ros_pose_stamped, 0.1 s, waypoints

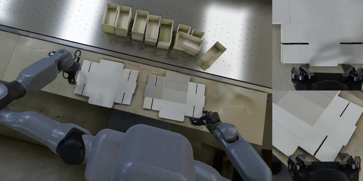R 302 -310 10, 32 25 -91, 62 -78 0, 89. L 352 461 10, 0 -1 -100, -100 -2 0, 89. Camera 91 12 1208, 22 6 -97, 25 -97 0
right_pose: {position: {x: 0.3022, y: -0.3105, z: 0.0099}, orientation: {x: -0.923, y: -0.323, z: -0.196, w: 0.069}}
right_gripper: {position: 0.0894}
left_pose: {position: {x: 0.3517, y: 0.4609, z: 0.0104}, orientation: {x: 0.715, y: -0.699, z: 0.000, w: 0.003}}
left_gripper: {position: 0.0894}

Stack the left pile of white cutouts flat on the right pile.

right_pose: {position: {x: 0.3032, y: -0.3088, z: 0.0108}, orientation: {x: -0.925, y: -0.323, z: -0.189, w: 0.068}}
left_pose: {position: {x: 0.3515, y: 0.4609, z: 0.0103}, orientation: {x: 0.712, y: -0.702, z: 0.001, w: 0.000}}
